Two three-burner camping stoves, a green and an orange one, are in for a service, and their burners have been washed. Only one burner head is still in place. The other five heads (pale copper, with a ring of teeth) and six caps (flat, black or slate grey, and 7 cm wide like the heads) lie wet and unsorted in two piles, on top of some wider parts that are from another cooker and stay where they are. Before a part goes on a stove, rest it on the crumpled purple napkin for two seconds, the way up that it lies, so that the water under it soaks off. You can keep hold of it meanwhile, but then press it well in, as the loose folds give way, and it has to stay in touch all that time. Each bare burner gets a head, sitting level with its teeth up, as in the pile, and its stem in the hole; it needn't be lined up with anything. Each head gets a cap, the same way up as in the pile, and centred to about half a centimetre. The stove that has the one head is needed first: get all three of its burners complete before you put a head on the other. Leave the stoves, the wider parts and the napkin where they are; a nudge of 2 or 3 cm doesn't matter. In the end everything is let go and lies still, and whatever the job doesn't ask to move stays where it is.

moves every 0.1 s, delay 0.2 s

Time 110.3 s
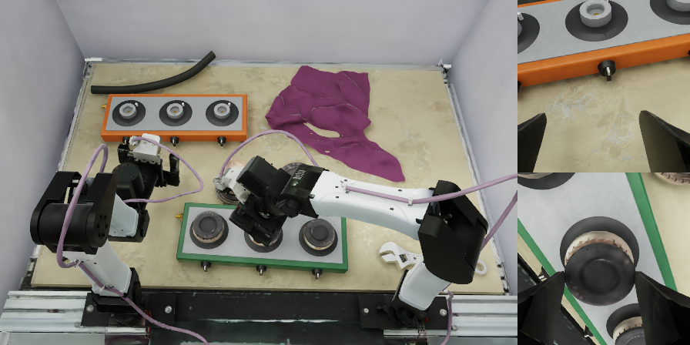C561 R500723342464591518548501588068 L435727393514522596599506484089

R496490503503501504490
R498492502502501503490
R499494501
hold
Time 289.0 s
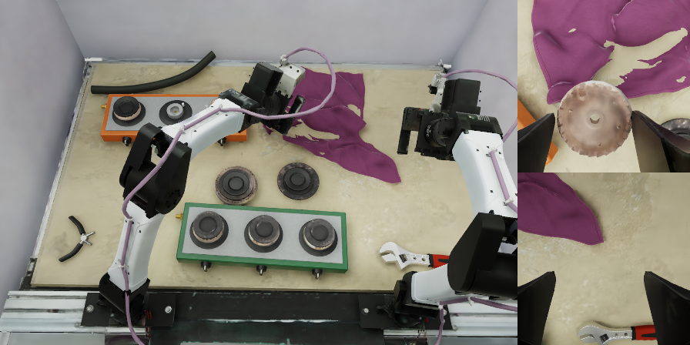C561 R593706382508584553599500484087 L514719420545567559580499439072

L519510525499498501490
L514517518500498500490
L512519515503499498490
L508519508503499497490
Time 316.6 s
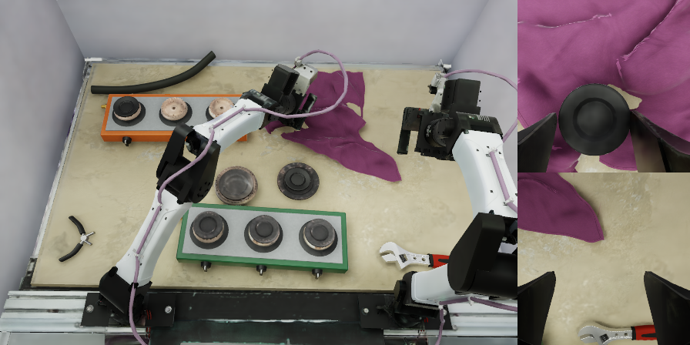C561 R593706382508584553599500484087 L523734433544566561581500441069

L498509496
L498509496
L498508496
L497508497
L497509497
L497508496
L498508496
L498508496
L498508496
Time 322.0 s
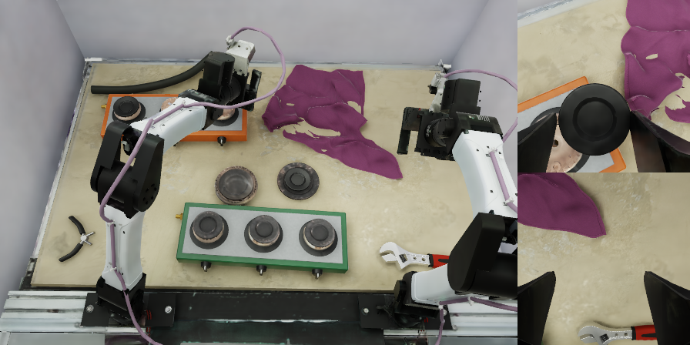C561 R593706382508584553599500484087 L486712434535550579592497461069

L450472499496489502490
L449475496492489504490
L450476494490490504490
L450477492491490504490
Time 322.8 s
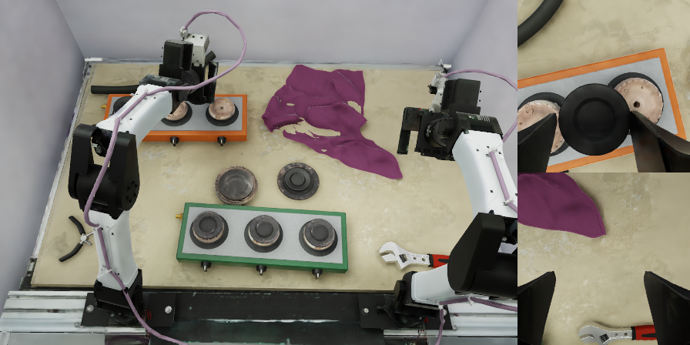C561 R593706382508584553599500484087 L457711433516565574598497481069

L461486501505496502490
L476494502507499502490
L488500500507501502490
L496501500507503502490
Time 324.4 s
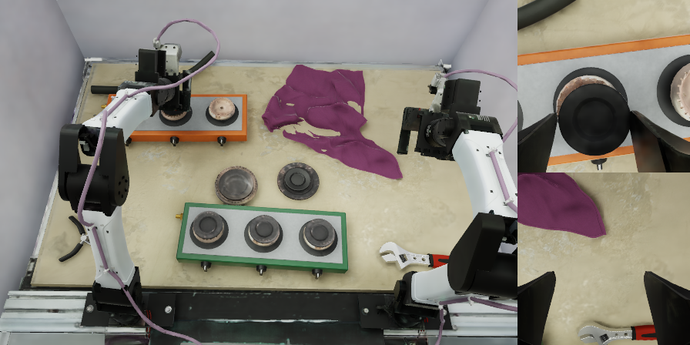C561 R593706382508584553599500484087 L442719431509570571599498489069

L495494499503501502490
L496494499503501502490
L497490501503501501490
L499488502504501501490
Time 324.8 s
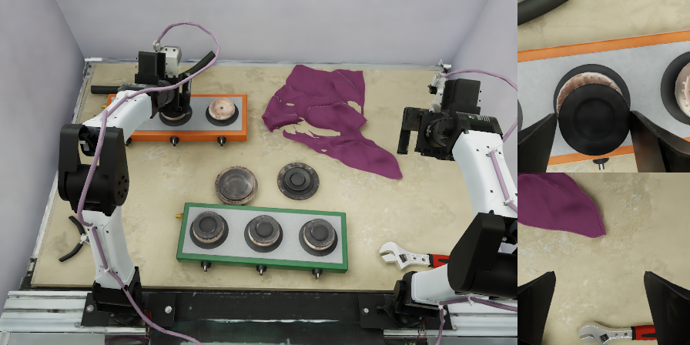C561 R593706382508584553599500484087 L441721430509571570599498489069

L500487502503500500490
L501490501
L501494501
hold
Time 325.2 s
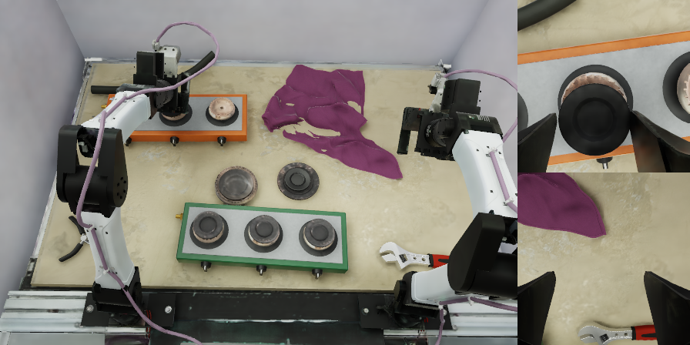C561 R593706382508584553599500485087 L440719430509569572599500488069

L501502500
L500502500
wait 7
L500504503
L500506506
L500507508
L499509508
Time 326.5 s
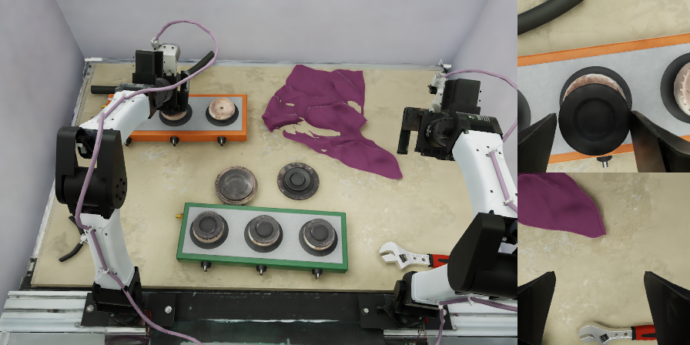C561 R593706382508584553599500485087 L440718431509568572599500488069

L499515505
L499518503
L499518502
L499516502
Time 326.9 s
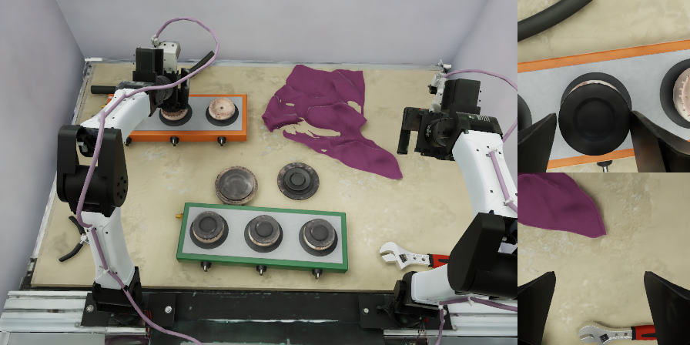C561 R593706382508584553599500485087 L441718432509568573599500488069

L499514502
L499514502
L499514501
L499514501
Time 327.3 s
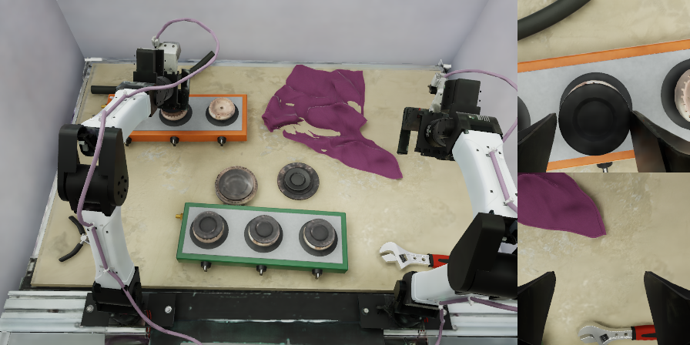C561 R593706382508584553599500485087 L441718432509568573599500488069

L499514501
L499514500
L499511499
L499506498
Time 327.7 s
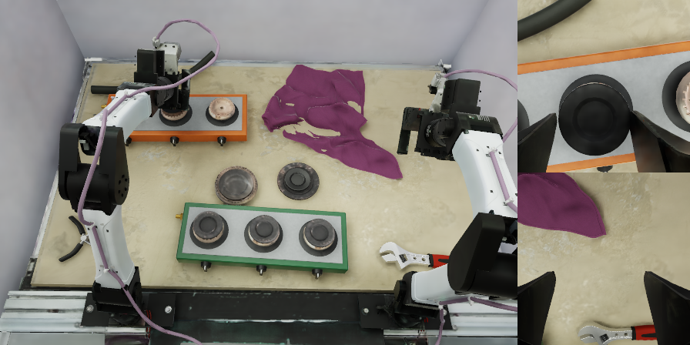C561 R593706382508584553599500485087 L441720433509568573599500488069

L499502499
hold
hold
hold
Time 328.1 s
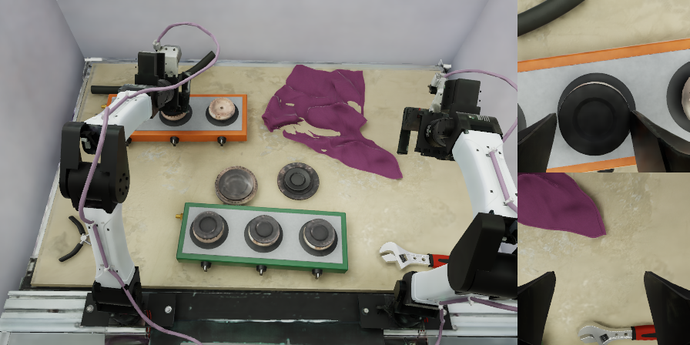C561 R593706382508584553599500485087 L440722433509569572599500488069

hold
L501500499500500500520
L501500499500500500520
L501500499500500500517
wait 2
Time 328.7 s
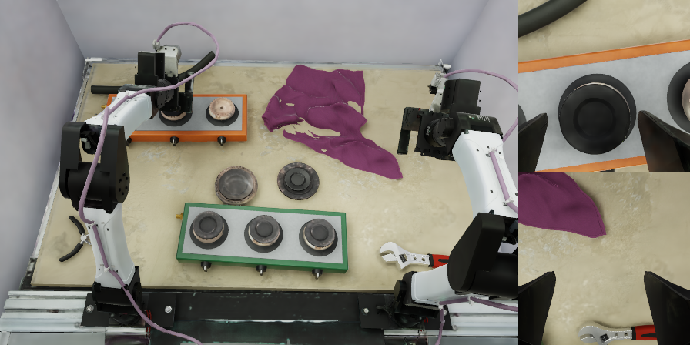C561 R593706382508584553599500485087 L440722433509568572599500488087

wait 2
L500492499500501500500
L500484499500502500500
L501470499500504500500
L501456500501506500500
L504441501503508500500
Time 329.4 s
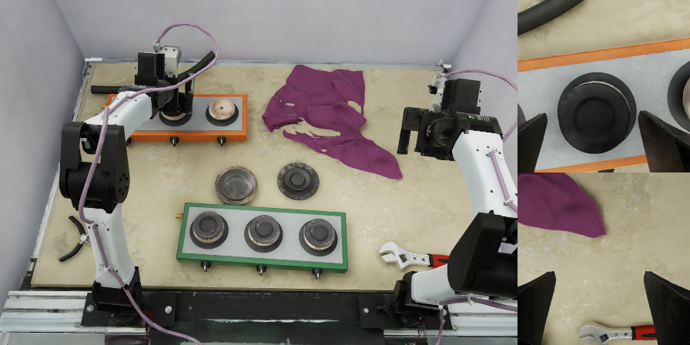C561 R593706382508584553599500485087 L440722432509569571599499488087

L506433499504509500500
L515437491503511500500
L524444485503513500500
L534459478502514500500
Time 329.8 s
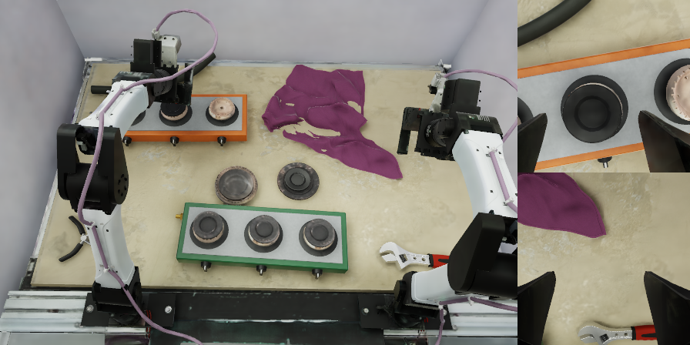C561 R593706382508584553599500485087 L442712433513569571599498483087

L542471475502514500500
L548478474502514500500
L547485472502513500500
L544490473501513500500
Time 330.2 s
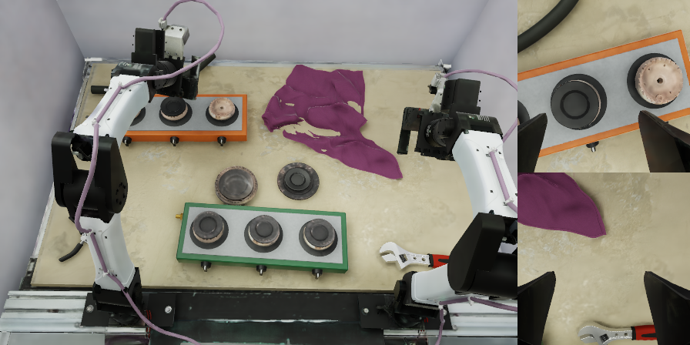C561 R593706382508584553599500485087 L450703429520568571597498474087

L542491474502512500500
L542489477503512500500
L542489477504512500500
L542488479505512499500
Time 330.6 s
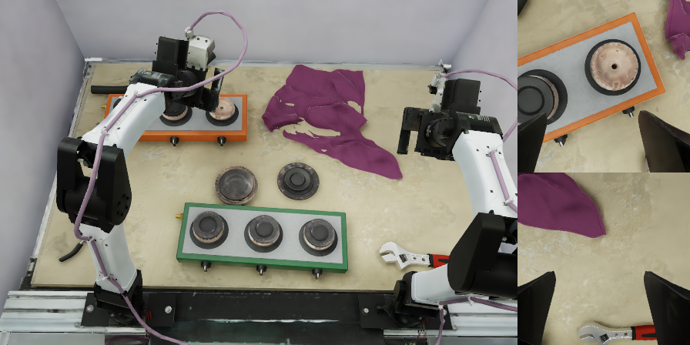C561 R593706382508584553599500485087 L463704421528569566593497463087

L542488480506511499500
L541490481506511499500
L542491481506511498500
L541492482506510498500
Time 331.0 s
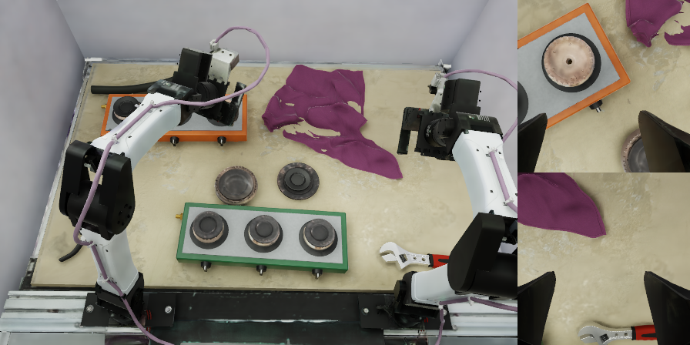C561 R593706382508584553599500485087 L477706414536570562588497452087

L539494482506510498500
L539494482506510498500
L540495483506510498500
L543491487508509496500
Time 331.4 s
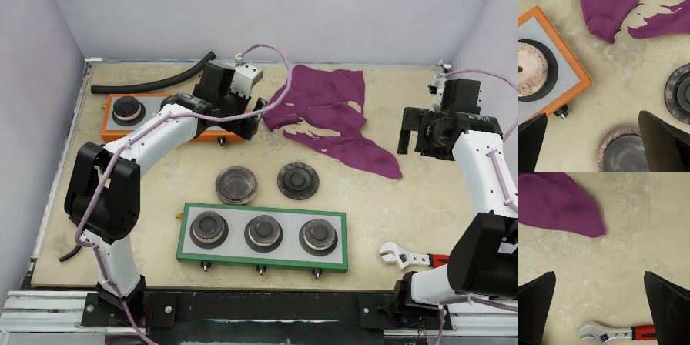C561 R593706382508584553599500485087 L489709407543569558582497442087

L546488491510508495500
L533488497509505495500
L534490498509505495500
L535493498508504494500
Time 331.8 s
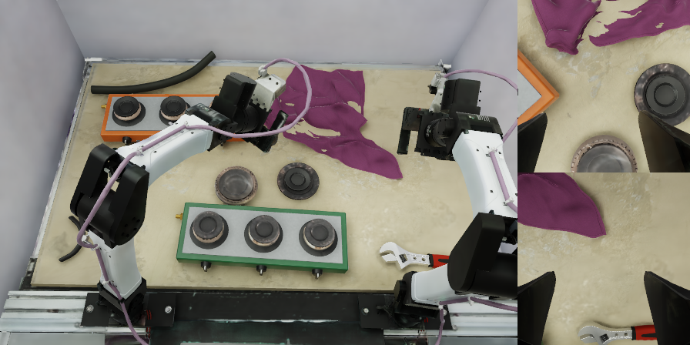C561 R593706382508584553599500485087 L502709401552565556575498433087

L529496499507503495500
L533504493504504497500
L535511488502505498500
L540514484501505499500
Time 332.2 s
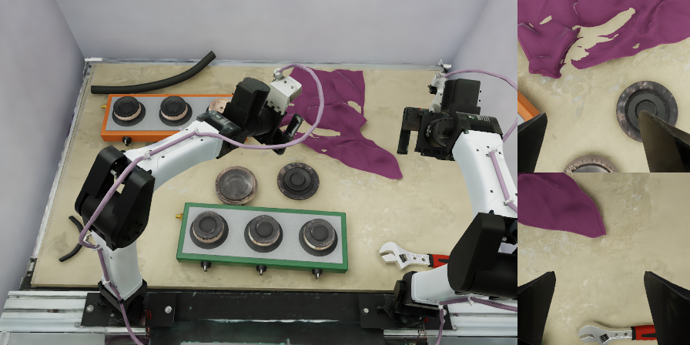C561 R593706382508584553599500485087 L512706399558558558571500430087

L543515481501506499500
L541517482501505499500
L538518486502504498500
L526525493502501498500
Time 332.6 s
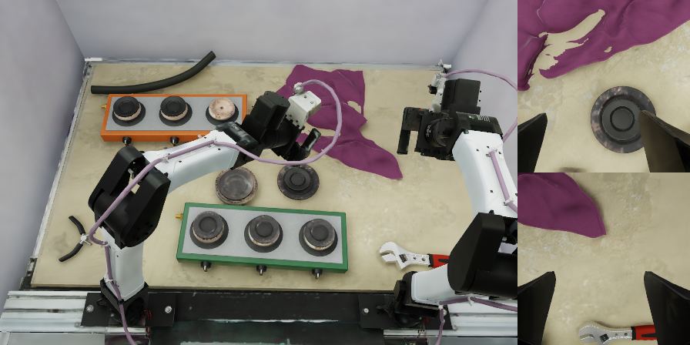C561 R593706382508584553599500485087 L523711392562558553565499424087

L517533498
L505537499500498500500
L499536498499498501500
L499528497499498502500
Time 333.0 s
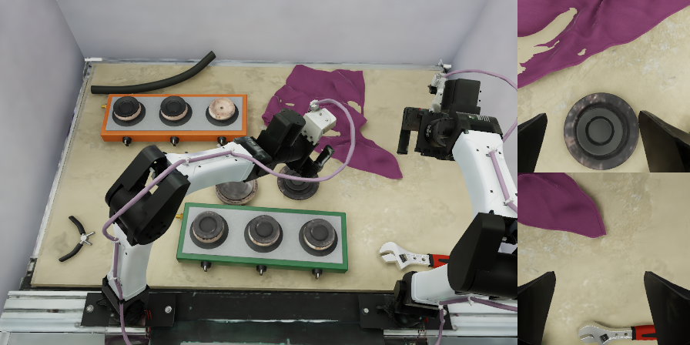C561 R593706382508584553599500485087 L530720388564557551562499422087

L500518498
L501514499500499501500
L500514497499499501500
L500514496
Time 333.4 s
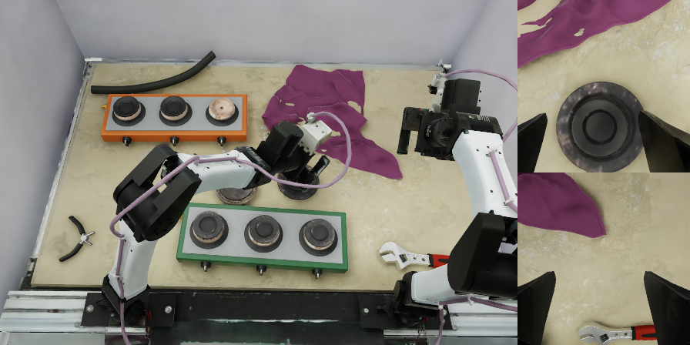C561 R593706382508584553599500485087 L528729387562560550563499422087

L499514496498499502500
L499514496
L500513496498500502500
L499514495498500503500
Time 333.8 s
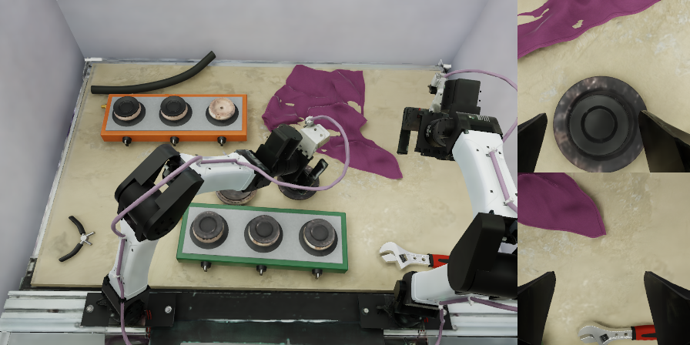C561 R593706382508584553599500485087 L528731386561561550563499423087

L500512496
L500510496
L500509497
L500508497
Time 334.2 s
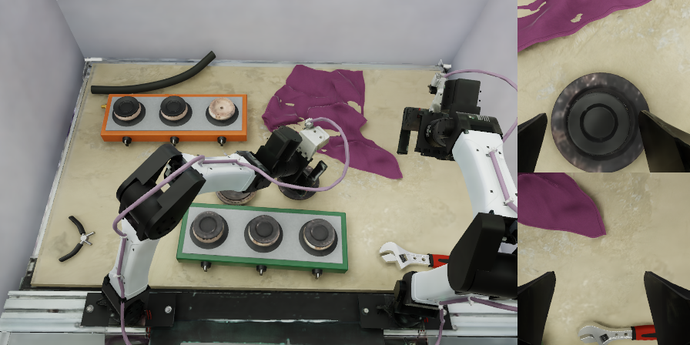C561 R593706382508584553599500485087 L527733386561562549563499423087

L501508497
L501508497
L501507497
L500504498
hold
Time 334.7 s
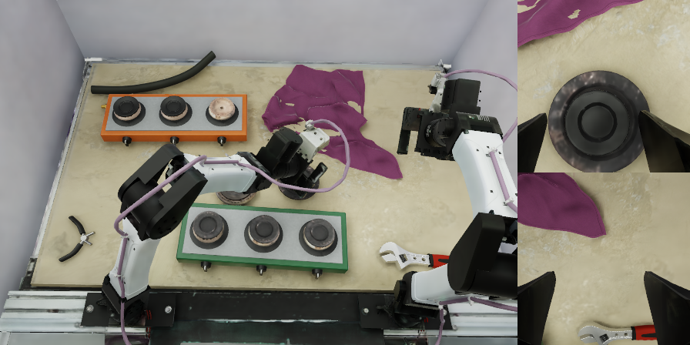C561 R593706382508584553599500485087 L527735385560563548563499422087

hold
hold
L499501499
L498504497
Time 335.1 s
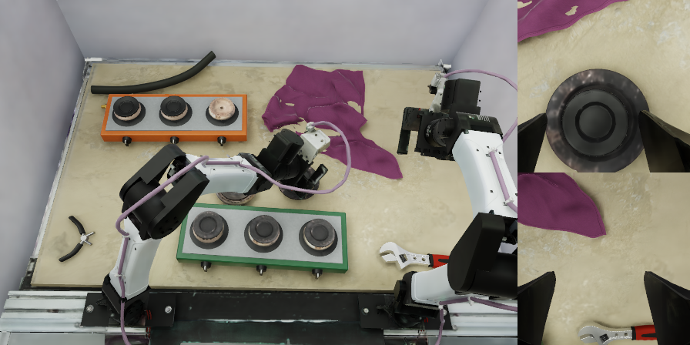C561 R593706382508584553599500485087 L527736385560564548563500423087

L498505497
L499506498
L502504500
L503503501
L503503501
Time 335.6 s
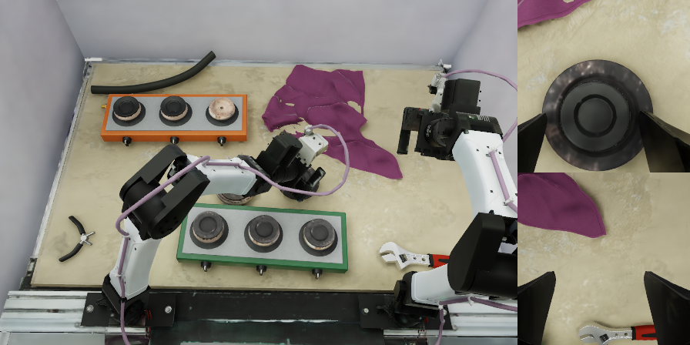C561 R593706382508584553599500485087 L526738384559565548563500423087

L502501500
L503499501
L503498501
L503498501
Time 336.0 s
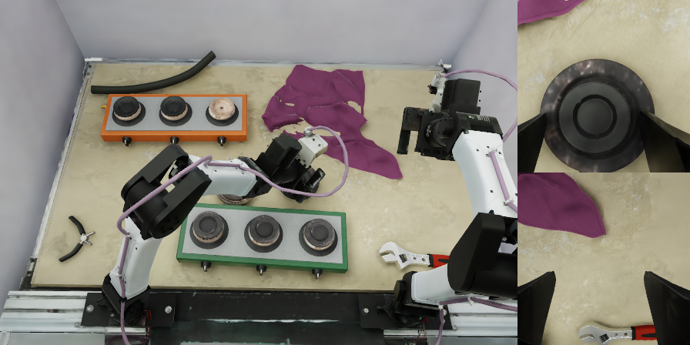C561 R593706382508584553599500485087 L526739384559565548564500423087

L503498501
hold
hold
hold
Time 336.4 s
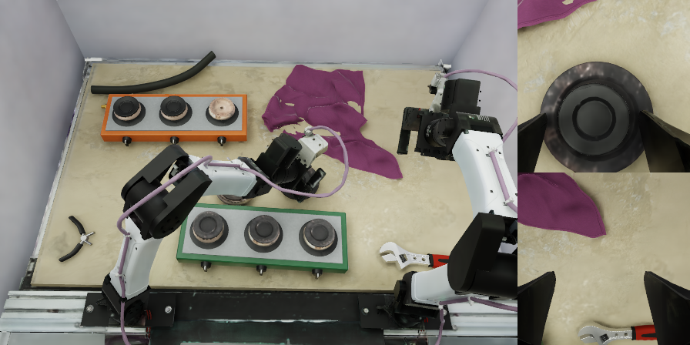C561 R593706382508584553599500485087 L527738384560564548563500423087

hold
hold
L500500500500500500469
L500500500500500500469
L500500500500500500477
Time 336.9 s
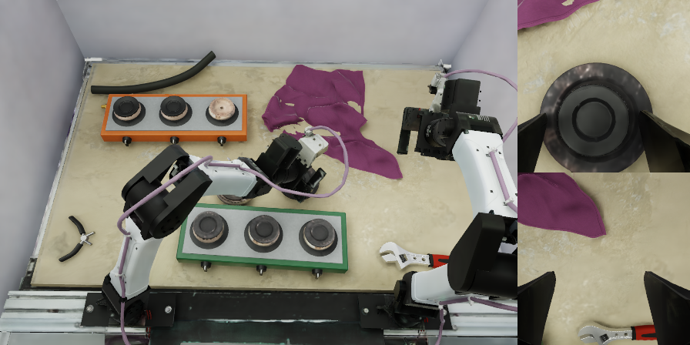C561 R593706382508584553599500485087 L527739384560564549563499423083

L500500500500500500488
L500500500500500500488
L500500500500500500488
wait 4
L500493500
L500485500
L499472503
L499459506
L498452517500498500490
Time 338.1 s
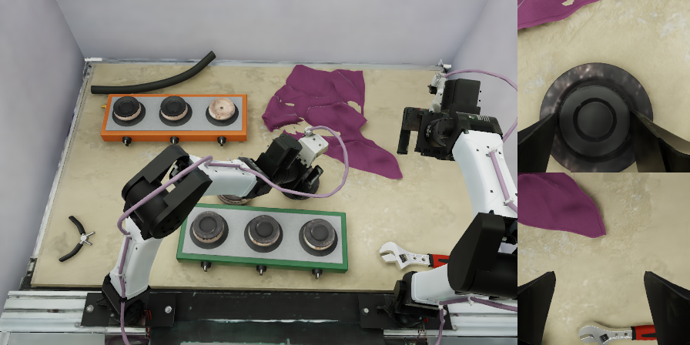C561 R593706382508584553599500485087 L527739384560564549563500423069

L498446530502496498490
L498445542503495496490
L494451549503493497490
L492462549502493498490
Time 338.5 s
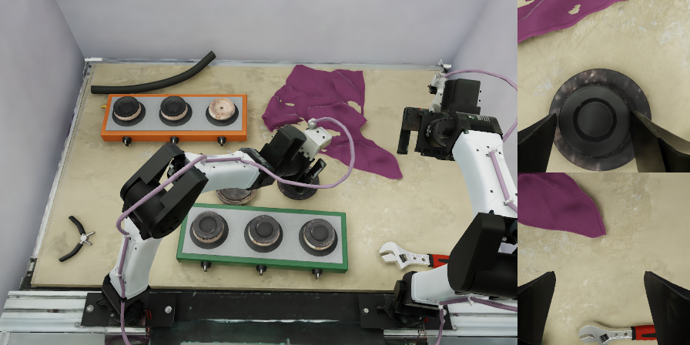C561 R593706382508584553599500485087 L527733387557566548565499424069

L493474545500493500490
L492487542498494502490
L491493541497493502490
L490493544498493502490
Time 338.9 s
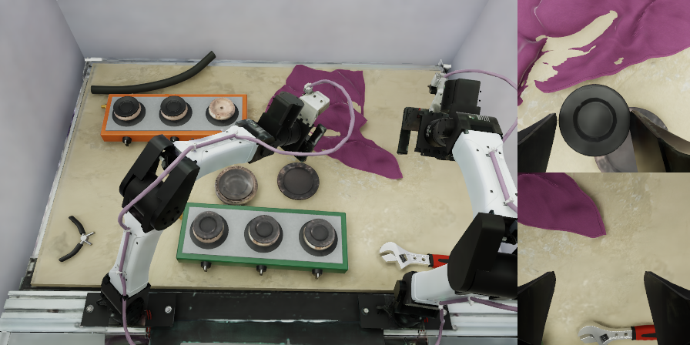C561 R593706382508584553599500485087 L527721403556562555571500429069

L490491546499492501490
L490490547500492500490
L490490546500492500490
L489495544500493500490
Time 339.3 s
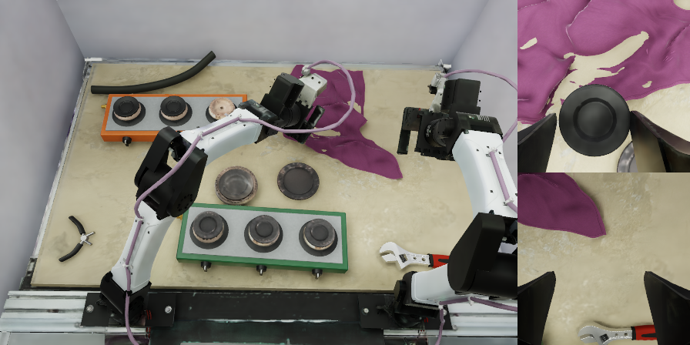C561 R593706382508584553599500485087 L526722416551564558575499434069

L489499543500493501490
L492506534501495499490
L496510526503497498490
L497513515503498498490
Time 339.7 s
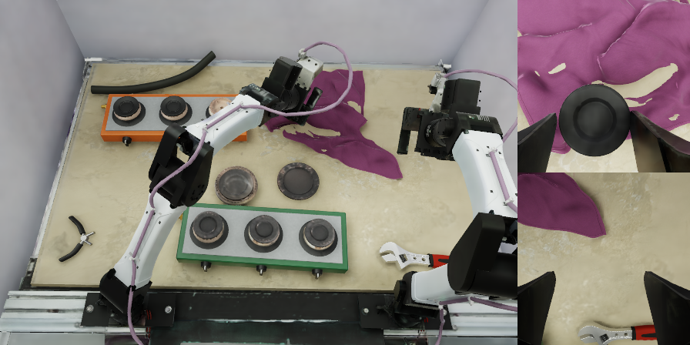C561 R593706382508584553599500485087 L525723430548563561579499439069

L501510513505499497490
L501503511505499496490
L499504508503499498490
L497505505
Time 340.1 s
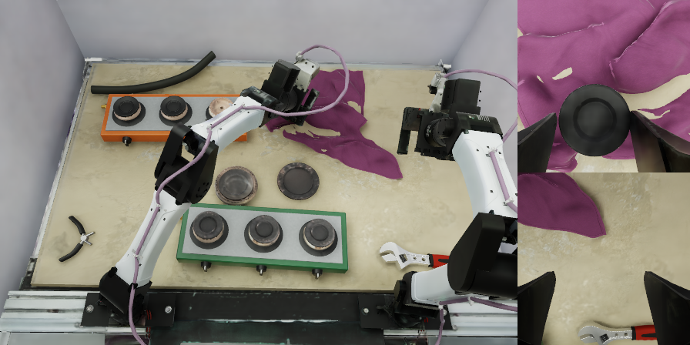C561 R593706382508584553599500485087 L525730433547563562580499440069

L496505504501500500490
L496504503
L496502503
L495505503500499501490
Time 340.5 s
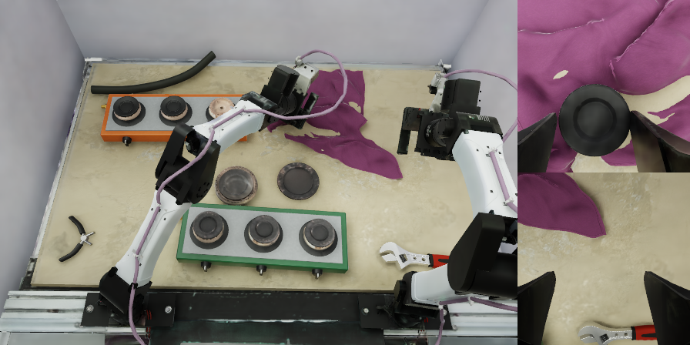C561 R593706382508584553599500485087 L525733433547562562580499440069

L494508502499499501490
L494510500
L494512500498500502490
L494512500
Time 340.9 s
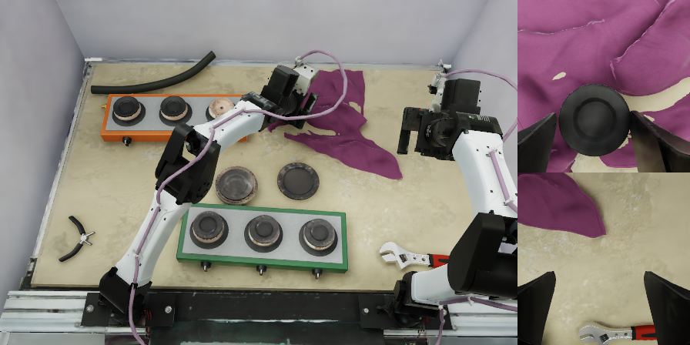C561 R593706382508584553599500485087 L525733434547562563580499440069

L493511499497500502490
L493511499497500502490
L493511499497500502490
L493511499497500502490
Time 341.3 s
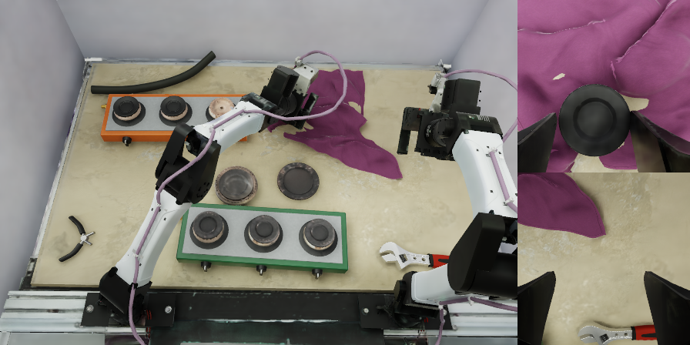C561 R593706382508584553599500485087 L525733434547562563580499441069

L493511500497499502490
L493511499498499502490
L494510499498500502490
L494509498497500502490
L494509498497500502490
L494509498498500502490
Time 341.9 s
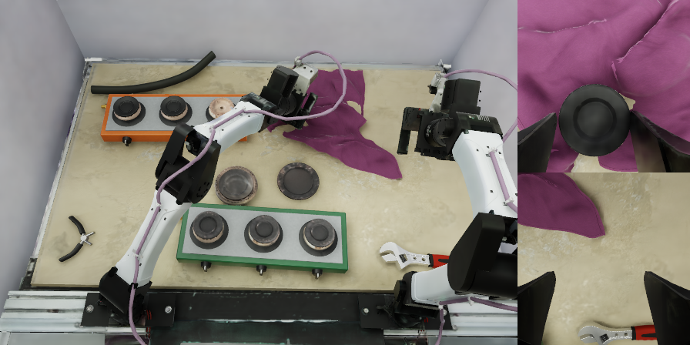C561 R593706382508584553599500485087 L525733434547561563581499441069

L495508498498500502490
L495508497498500503490
L496508497498499502490
L496508497498499502490
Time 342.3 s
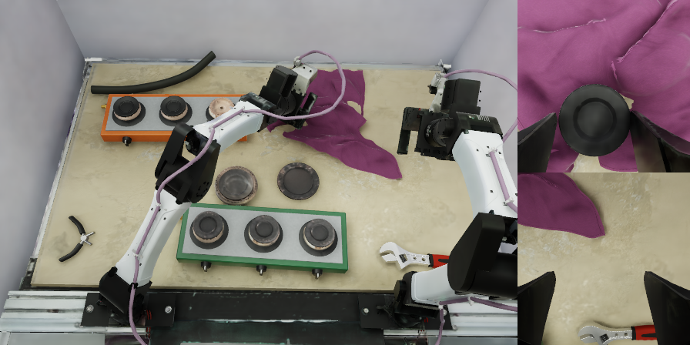C561 R593706382508584553599500485087 L524734434548562563580499440069

L496508498498499502490
L496508498498499502490
L496507498498499502490
L496507498498499502490
L496507498498499502490
L496507498
L496507498
L497506498
L497505499
L497505498
L497505498
L497505498
L497505498
L497505498
L497505498
L497505498
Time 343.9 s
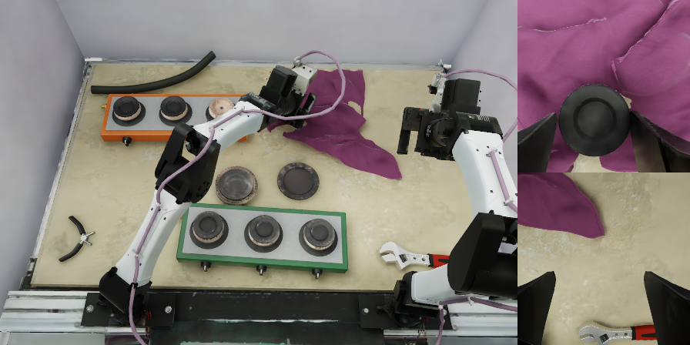C561 R593706382508584553599500485087 L524734434548562563580499440069

L498505498
L498505498
L498505498
L497505498
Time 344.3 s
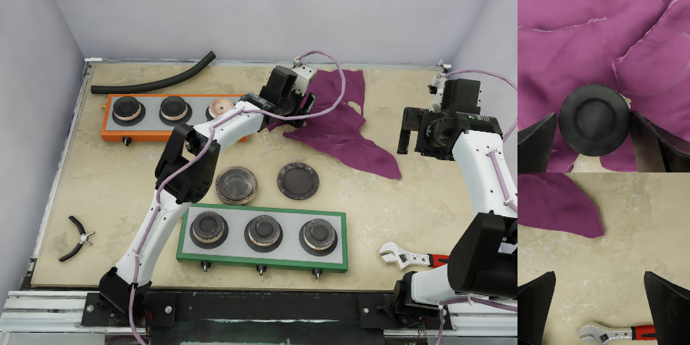C561 R593706382508584553599500485087 L524734434548562563580499440069

L497505498
L497505498
L498505498
L498505498
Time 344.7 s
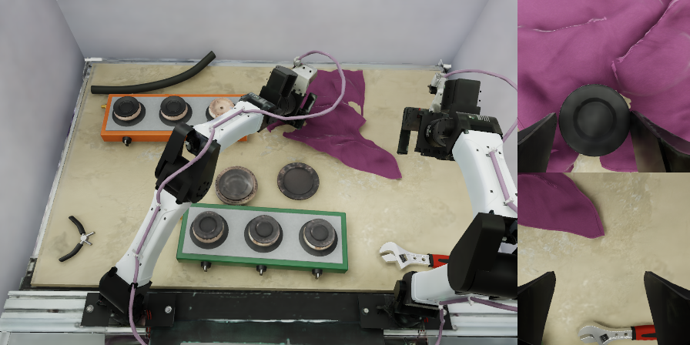C561 R593706382508584553599500485087 L524734434548562563580499440069

L498505498
L498505498
L498505498
L498505498
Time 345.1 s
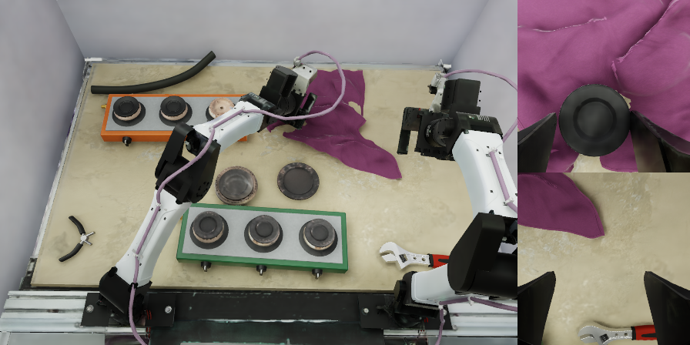C561 R593706382508584553599500485087 L524734434547562563580499440069

L498505498
L498505498
L498505498
L498505498
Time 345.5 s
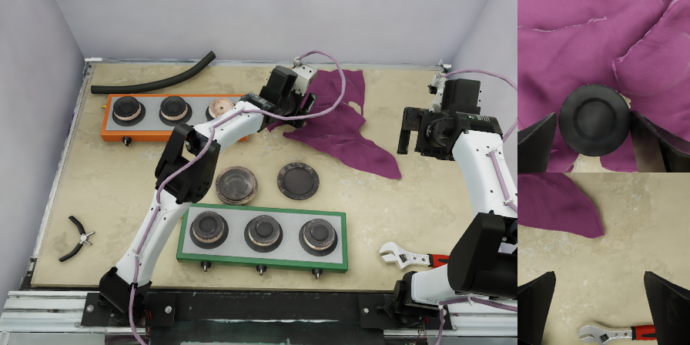C561 R593706382508584553599500485087 L524734434547562563580499440069

L498505498
L498505498
L498505498
L498505498
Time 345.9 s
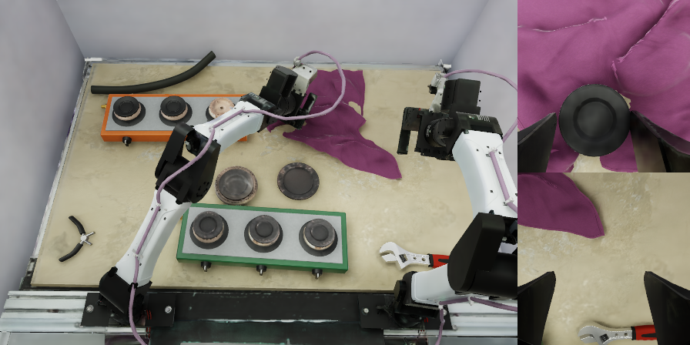C561 R593706382508584553599500485087 L524734434547562563580499441069

L498505498
L504491507504500498490
L510476515509500494490
L515457522514500490490
L519440527519500487490
L520426528521500485490
L519427528521500485490
L519429527520500486490
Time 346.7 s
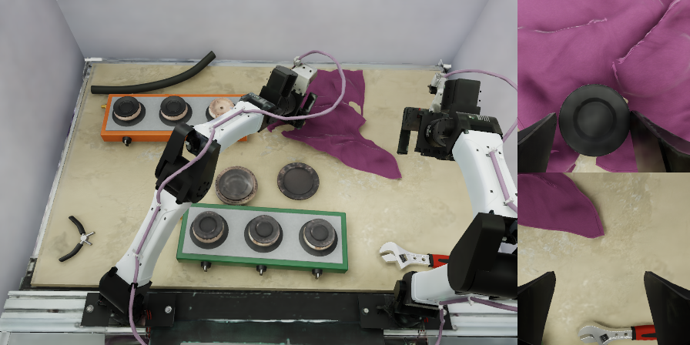C561 R593706382508584553599500485087 L524734435547561563581499441069

L519429526520501486490
L519430525519501486490
L519430525519501486490
L519430525519501486490
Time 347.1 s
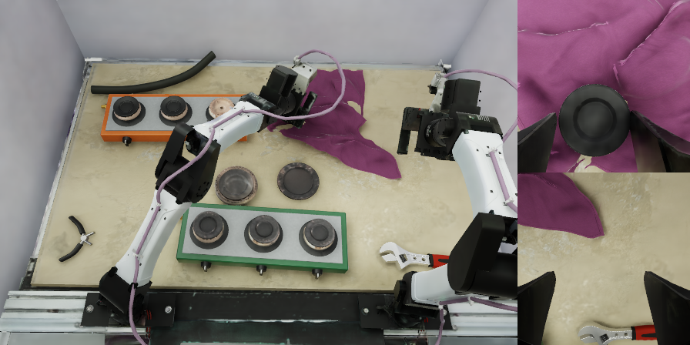C561 R593706382508584553599500485087 L524733435547560564581499441069

L519433523519501486490
L522425520520502485490
L520427511517503487490
L515427505514503489490
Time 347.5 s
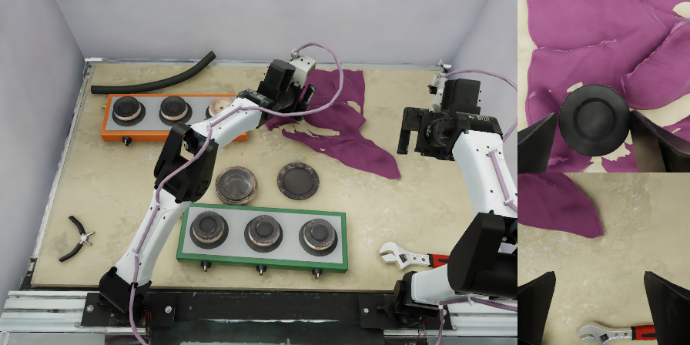C561 R593706382508584553599500485087 L524728439548555568582500442069

L507430501512502491490
L501430499510501492490
L488435496509499493490
L476446492507498494490
